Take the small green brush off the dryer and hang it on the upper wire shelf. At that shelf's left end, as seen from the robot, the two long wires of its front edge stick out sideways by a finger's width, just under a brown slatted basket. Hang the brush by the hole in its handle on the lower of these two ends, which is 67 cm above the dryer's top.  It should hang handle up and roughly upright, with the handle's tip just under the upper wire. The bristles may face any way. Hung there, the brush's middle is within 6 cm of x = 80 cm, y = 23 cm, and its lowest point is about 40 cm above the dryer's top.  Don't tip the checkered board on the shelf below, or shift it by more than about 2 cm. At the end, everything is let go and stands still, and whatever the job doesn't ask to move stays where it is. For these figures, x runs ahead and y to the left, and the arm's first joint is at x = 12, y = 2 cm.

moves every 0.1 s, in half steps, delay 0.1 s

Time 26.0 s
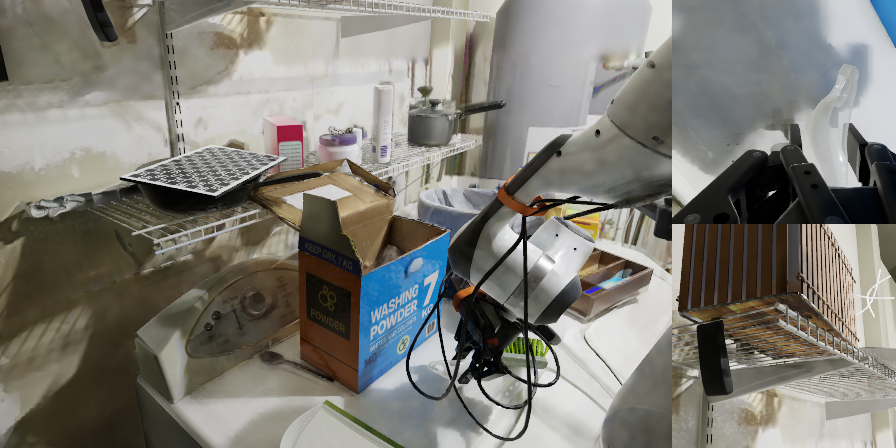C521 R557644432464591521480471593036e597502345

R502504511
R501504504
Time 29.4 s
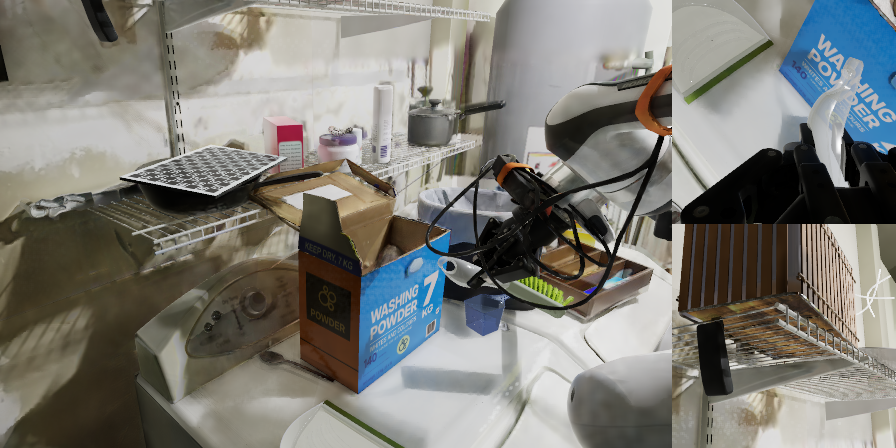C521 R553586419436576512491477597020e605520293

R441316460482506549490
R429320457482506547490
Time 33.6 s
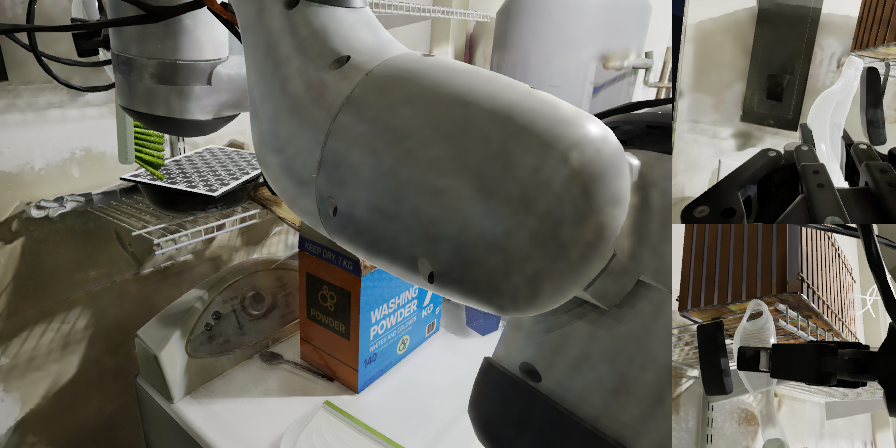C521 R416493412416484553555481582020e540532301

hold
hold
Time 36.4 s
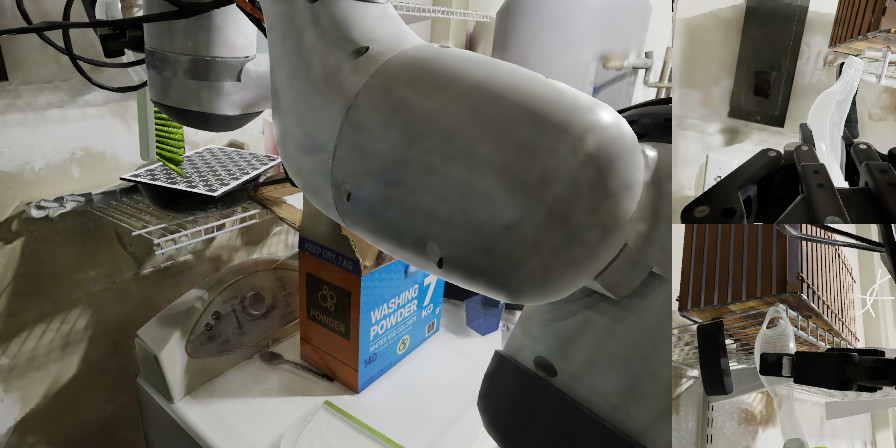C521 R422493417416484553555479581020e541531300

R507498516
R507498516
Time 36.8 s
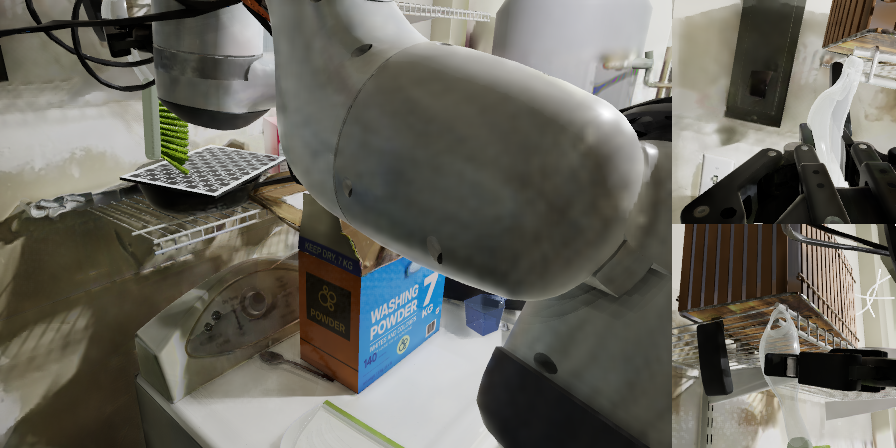C521 R423492418416484553555479581020e541531300

R504500513
R500500508
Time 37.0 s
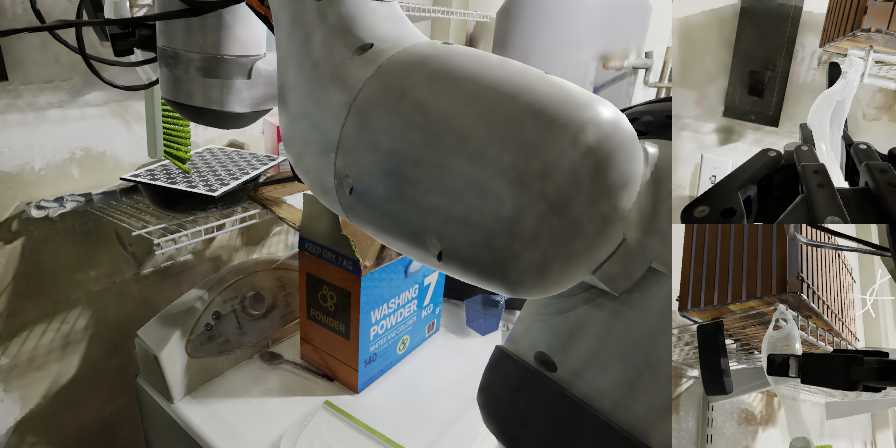C521 R424492419417484553555479581020e541531300

R498500508
R499500506
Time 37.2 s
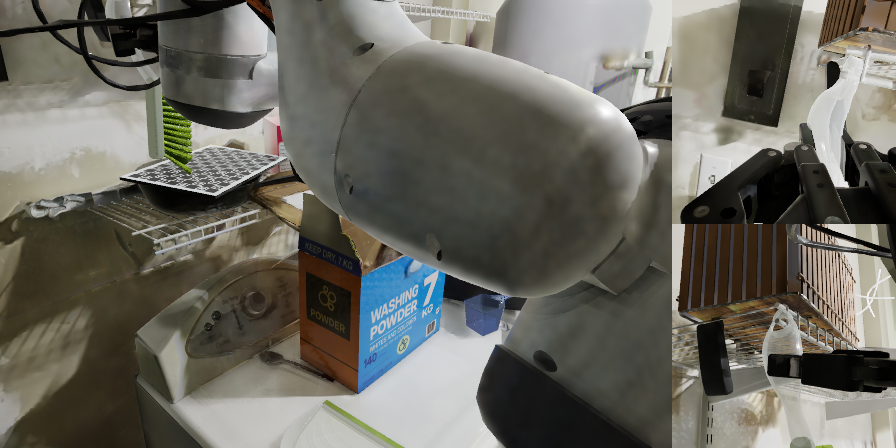C521 R424492419417484553555479581020e541531300

R499500506
R499500506
R497500505
R497500504
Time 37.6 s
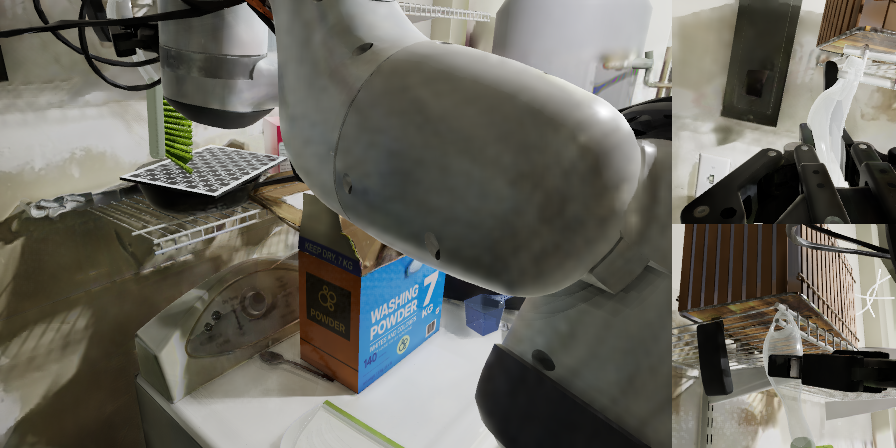C521 R424492419417484553555479581020e541531300

hold
hold
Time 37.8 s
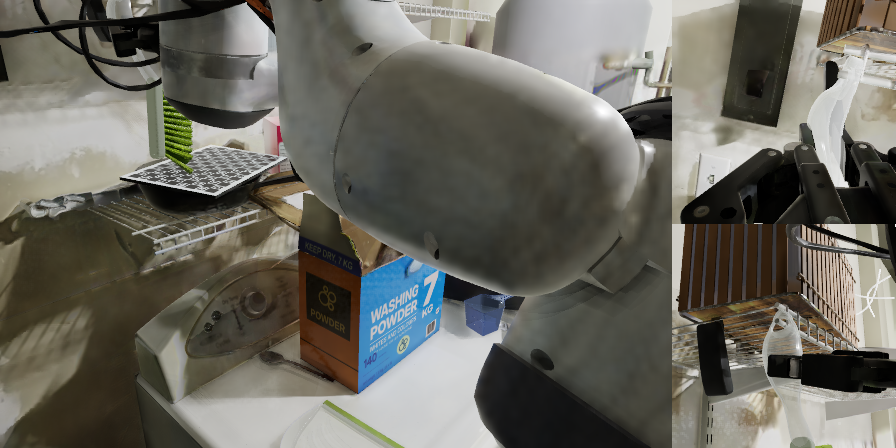C521 R424492419416484553555479581020e541531301

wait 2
R498500502498500502530
R498500502498500502530
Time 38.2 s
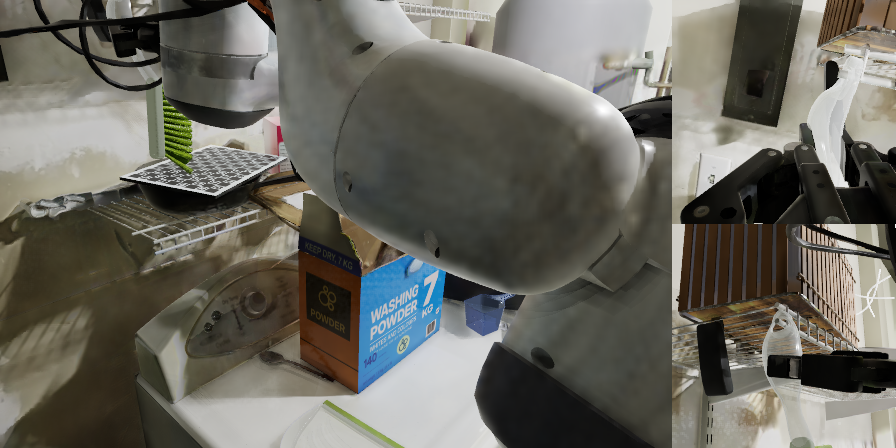C521 R424492419416484553555479581020e541531301

R500500502498500502529
R498498500500500502521
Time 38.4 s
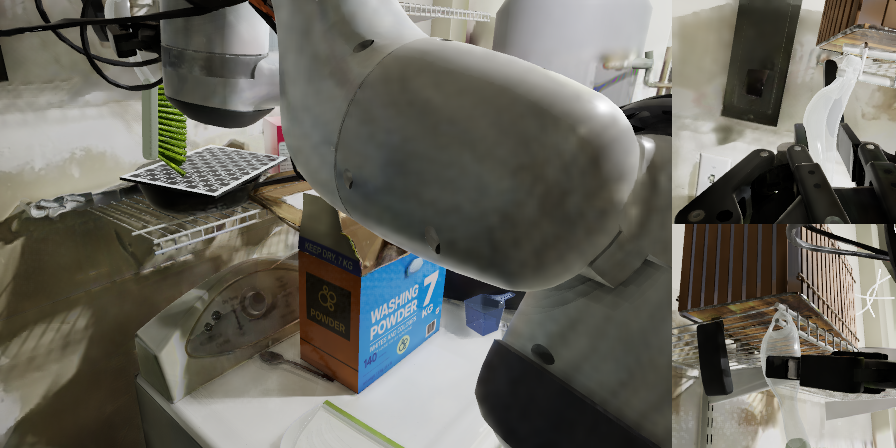C521 R424492420416485553555480581032e541531301

R497498495500500500513
R497498493
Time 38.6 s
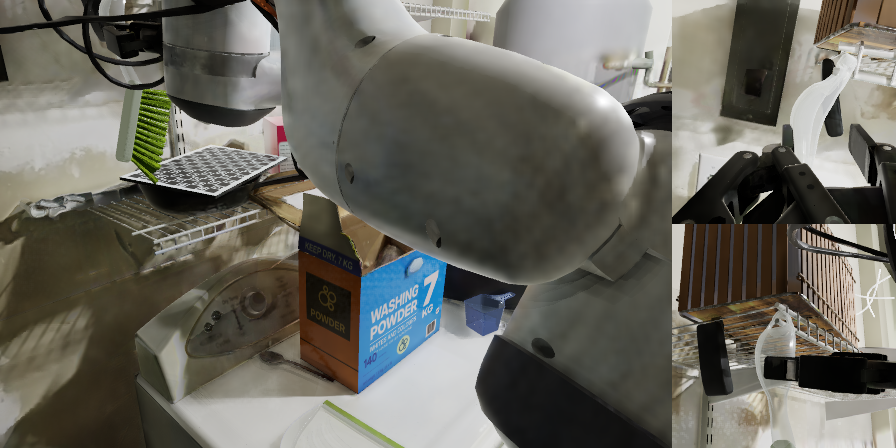C521 R424492420416485553555480581047e541530301

R497500495
hold
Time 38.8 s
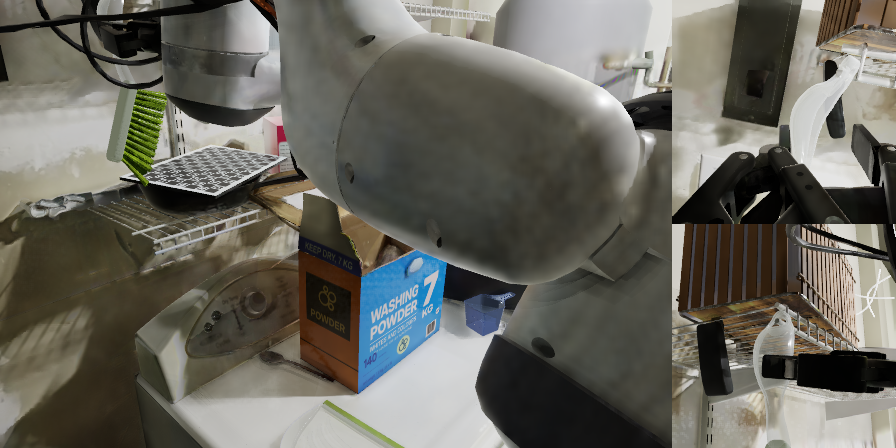C521 R424492420416484552554480581049e541530301

hold
hold
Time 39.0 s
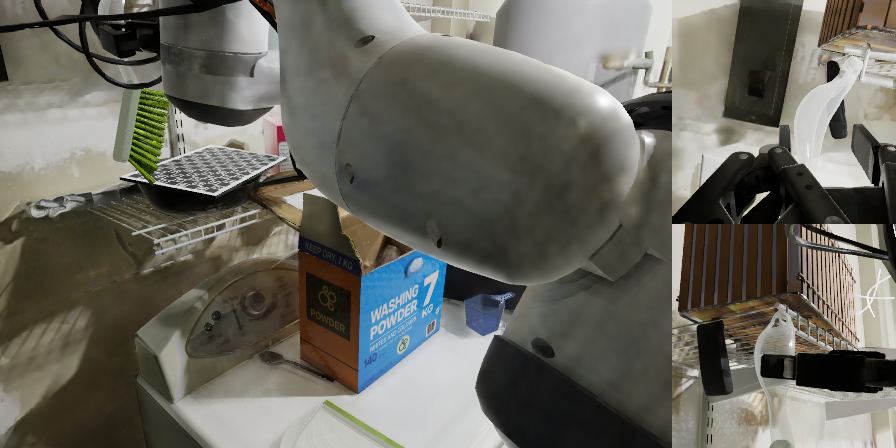C521 R424492420416485552554480582049e541530301

hold
hold
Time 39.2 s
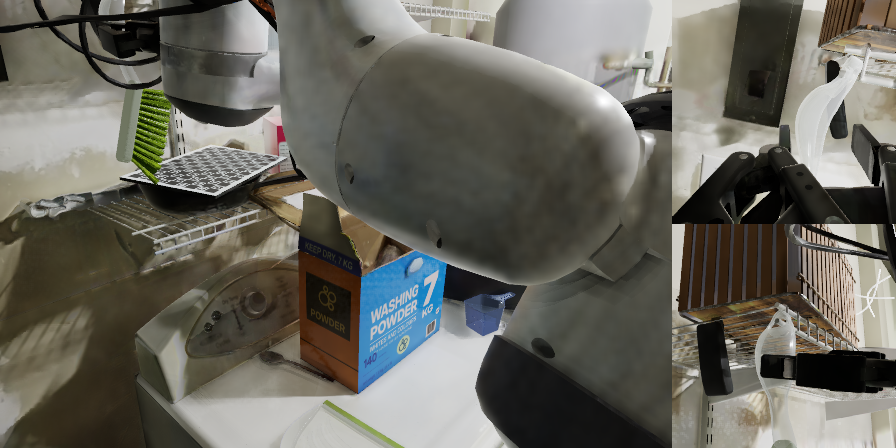C521 R424492420416485552554480582049e541530301

hold
R516502491
R530506482
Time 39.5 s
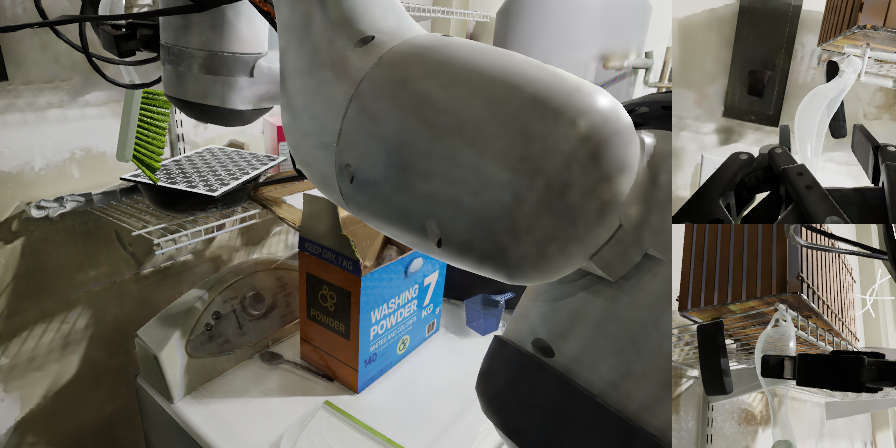C521 R424492420416485552555480581049e541530301

R563512460
R594518439
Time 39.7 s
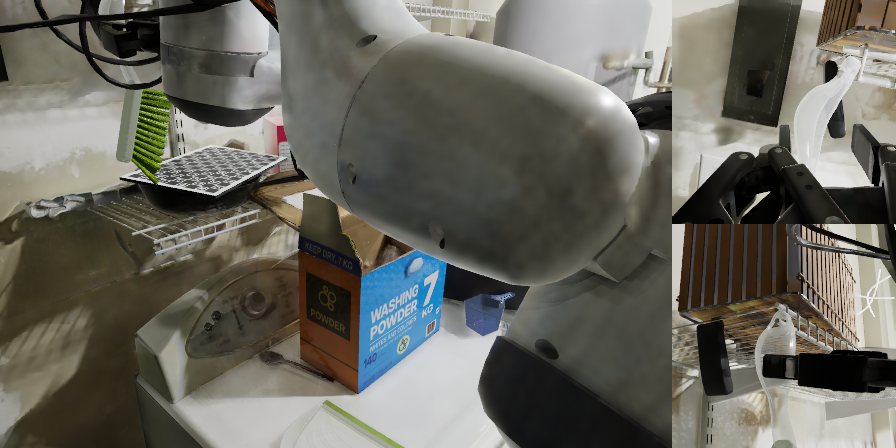C521 R425492419416484553555480581049e542530300

R612524429
R615528425
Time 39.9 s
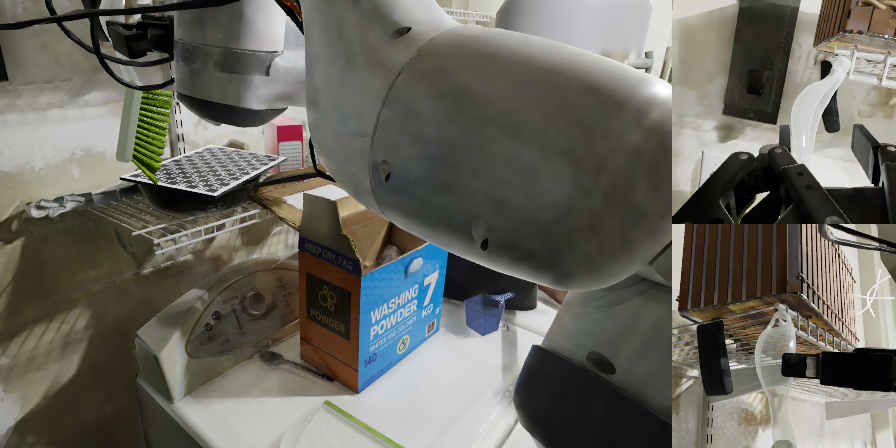C521 R430493416417484553555480581049e547529297

R596528440
R576524456
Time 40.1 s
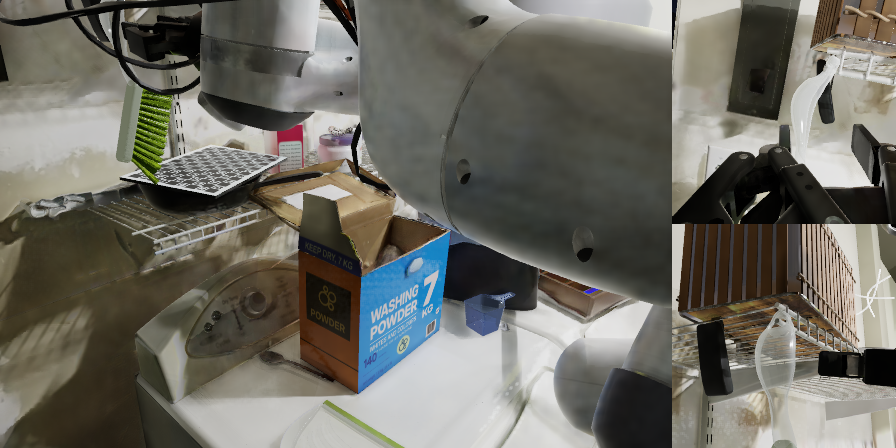C521 R437493411417485553555481581049e554529291

R550520473
R533514486
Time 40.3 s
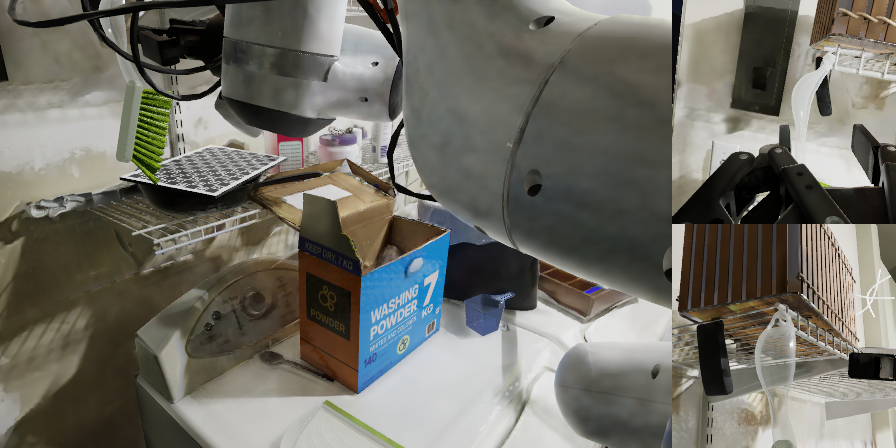C521 R441495408417485553555481581049e558530288

R522512494
R517508495
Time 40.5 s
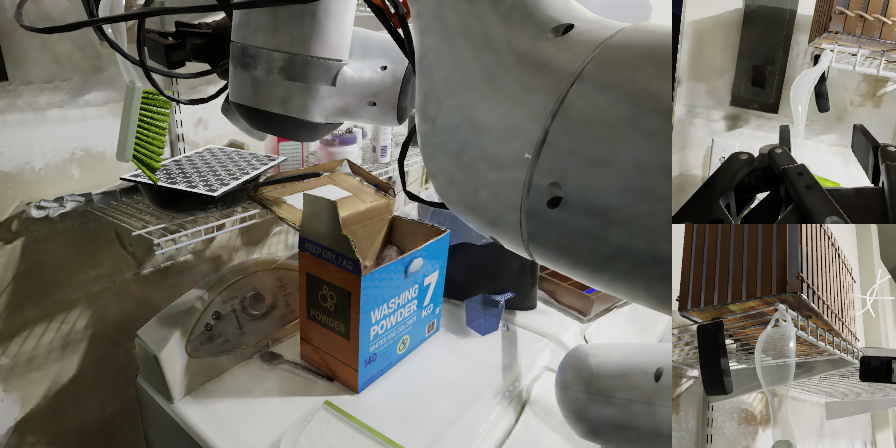C521 R443495407417485553555481581049e559530287

R515506495
R514504493
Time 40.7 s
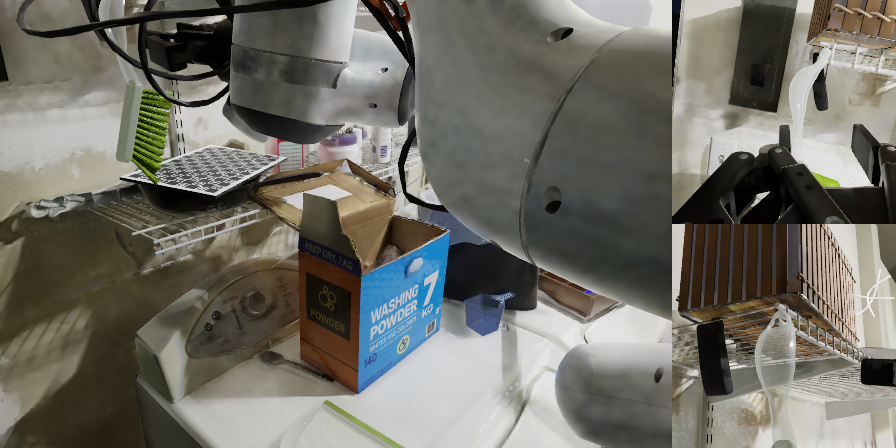C521 R443496407417485554556480581049e559531287

R510504492
R506504491
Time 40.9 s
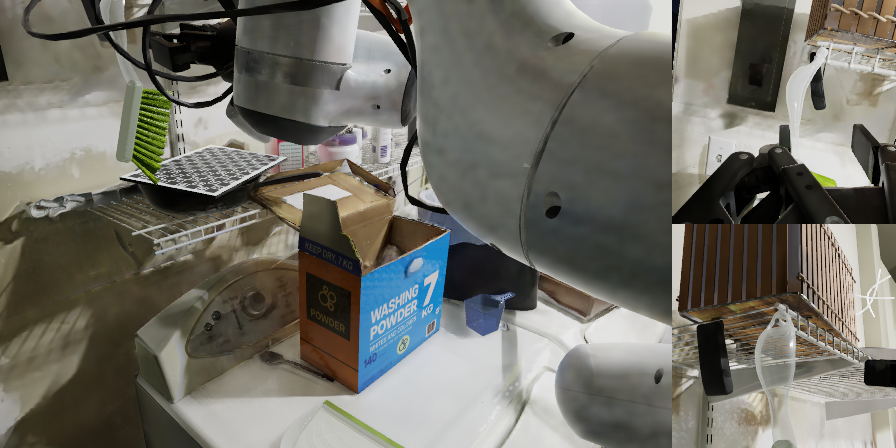C521 R444496408417485554556480580049e559531286

R504502493
R501502494
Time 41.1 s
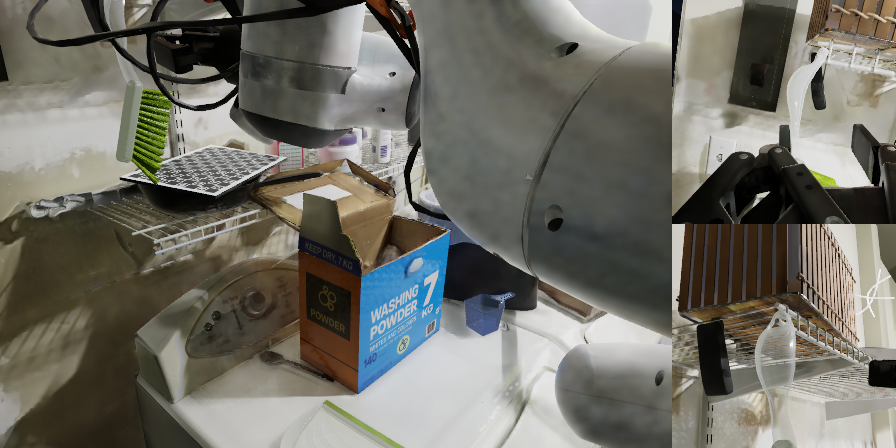C521 R445496407417484553555479581049e559532285

hold
hold
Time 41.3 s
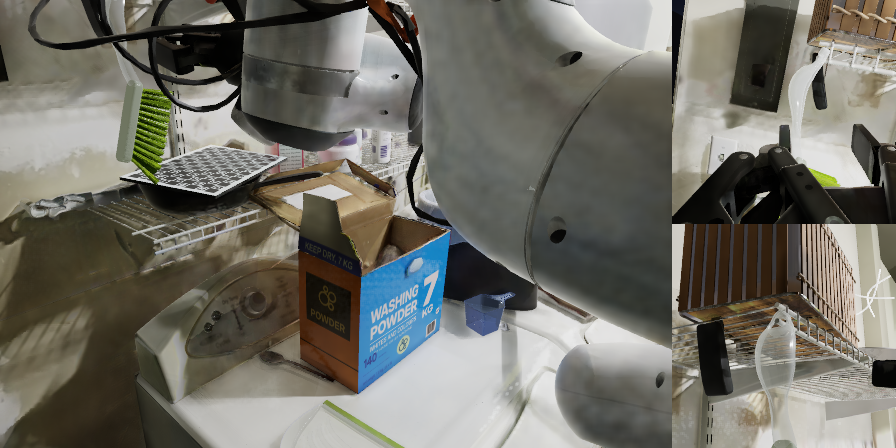C521 R445496406417484553555479581049e560533284

hold
R497500504
